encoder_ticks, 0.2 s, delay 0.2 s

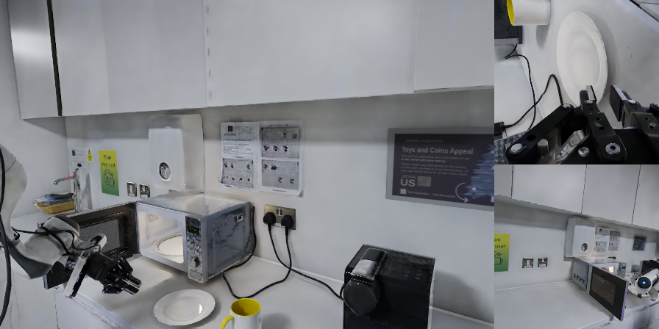R joints -5 -14 35 -157 -69 122 50, 413 16 79, 46 -74 -49, -25 42 -87, 22. Camera -91 -802 579, 80 59 -13, 60 -80 -2
1991,1886,2445,258,1262,3438,2615,22

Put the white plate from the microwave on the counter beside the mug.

1991,1895,2442,263,1261,3437,2615,22
